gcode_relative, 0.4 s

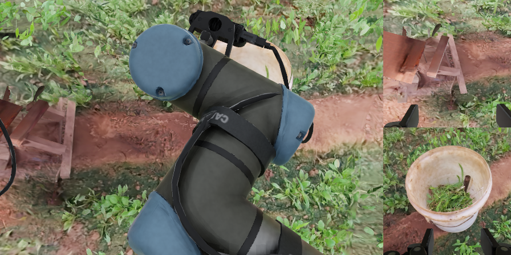R 463 -80 490, 53 -23 -82, -41 -91 0, 58. L 374 382 422, 47 -2 -88, -2 -100 2, 88. Camera 76 -52 1014, 50 2 -87, 5 -100 0

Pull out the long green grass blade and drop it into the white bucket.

T1 G91 G1 X15.3 Y23.5 Z-105.5 A0.2 B0.6 C-2.6 S58.3
